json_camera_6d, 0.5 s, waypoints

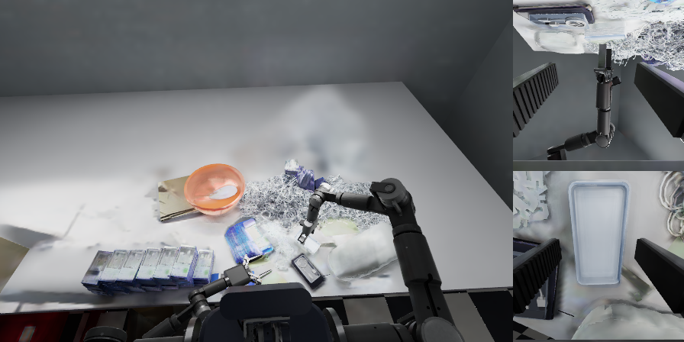R 257 341 1329, 4 64 76, 67 -58 46, 73. L 45 419 1187, 85 -22 48, -50 -63 59, 74. Camera 1280, -1 -67 -74
{"right": {"position": [0.257, 0.341, 1.329], "rotation": [-0.741, -0.494, 0.456, 0.671, -0.584, 0.457], "gripper": 0.073}, "left": {"position": [0.045, 0.419, 1.187], "rotation": [-0.177, 0.745, 0.643, -0.501, -0.630, 0.593], "gripper": 0.074}}

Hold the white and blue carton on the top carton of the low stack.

{"right": {"position": [0.247, 0.436, 1.266], "rotation": [-0.606, -0.591, 0.532, 0.795, -0.466, 0.389], "gripper": 0.075}, "left": {"position": [0.045, 0.419, 1.187], "rotation": [-0.177, 0.746, 0.642, -0.502, -0.629, 0.593], "gripper": 0.074}}
